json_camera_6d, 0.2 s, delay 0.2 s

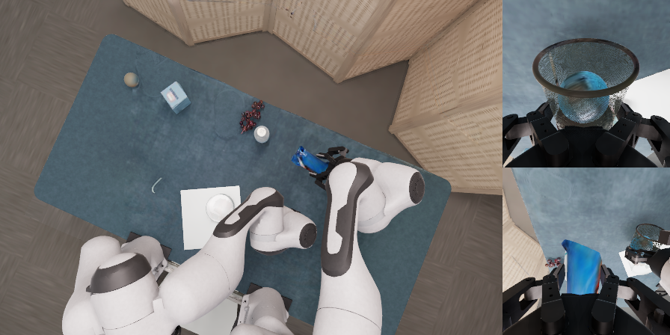R 205 -7 950, -47 -15 87, -39 92 -5, 49. L 16 139 1121, -42 -13 90, -40 91 -5, 83. Camera 1200, 1 -5 -100
{"right": {"position": [0.205, -0.007, 0.950], "rotation": [0.793, 0.362, 0.490, -0.390, 0.920, -0.048], "gripper": 0.049}, "left": {"position": [0.016, 0.139, 1.121], "rotation": [0.813, 0.382, 0.440, -0.402, 0.914, -0.052], "gripper": 0.083}}

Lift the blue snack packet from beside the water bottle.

{"right": {"position": [0.205, -0.007, 0.950], "rotation": [0.793, 0.361, 0.491, -0.389, 0.920, -0.048], "gripper": 0.009}, "left": {"position": [0.023, 0.149, 1.137], "rotation": [0.783, 0.389, 0.486, -0.423, 0.905, -0.044], "gripper": 0.043}}
